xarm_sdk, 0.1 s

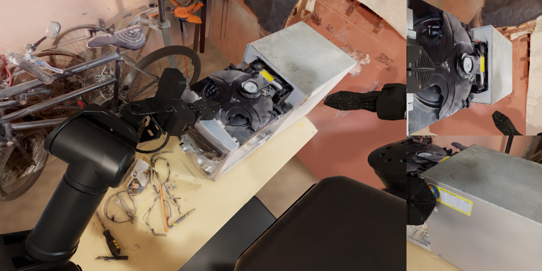R 206 -478 297, 75 19 -63, -58 -26 -77, 0. L 393 -163 335, -2 -84 -54, -100 4 -2, 0. Camera 172 54 816, 33 -26 -91, -62 -78 0
right.set_servo_cartesian([206.4, -477.8, 297.3, -129.1, -4.8, -71.9])
right.set_gripper_position(0)
left.set_servo_cartesian([393.2, -163.4, 335.0, -177.7, -57.1, -93.9])
left.set_gripper_position(0)

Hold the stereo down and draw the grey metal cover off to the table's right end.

right.set_servo_cartesian([197.2, -447.6, 253.1, -125.5, 3.0, -82.2])
left.set_servo_cartesian([396.8, -155.1, 318.4, -179.7, -55.3, -91.3])
